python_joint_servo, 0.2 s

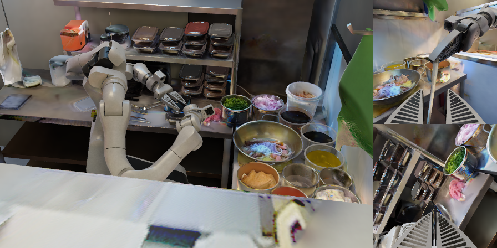R joints -74 -51 6 -134 144 -56 -34, 359 26 256, 24 90 -36, 35 -43 -83, 3. L joints 137 27 -39 -148 -34 4 -50, 294 121 219, 57 -80 -21, -82 -57 -5, 38. Camera 105 -1482 1219, 11 82 -56, 99 -13 0
right.servo_j([-1.291, -0.886, 0.101, -2.332, 2.508, -0.979, -0.596])
right.gripper.move(0.003)
left.servo_j([2.387, 0.467, -0.673, -2.586, -0.595, 0.074, -0.881])
left.gripper.move(0.038)

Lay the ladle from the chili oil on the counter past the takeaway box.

right.servo_j([-1.291, -0.887, 0.101, -2.332, 2.510, -0.978, -0.597])
right.gripper.move(0.000)
left.servo_j([2.364, 0.490, -0.666, -2.580, -0.592, 0.083, -0.879])
left.gripper.move(0.039)
